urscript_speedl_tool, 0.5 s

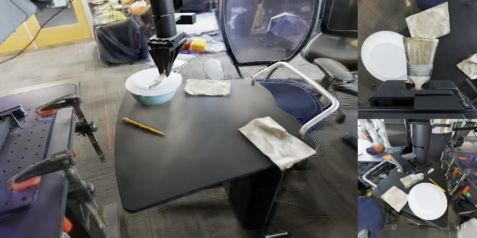R -63 277 562, 5 100 -2, 88 -6 -47, 16. Camera 422, -5 62 78, 100 7 0

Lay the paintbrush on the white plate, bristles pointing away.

speedl(in_tool([0.006, -0.114, -0.015, -0.03, -0.08, 0.71]), a=5)
rq_move(255)
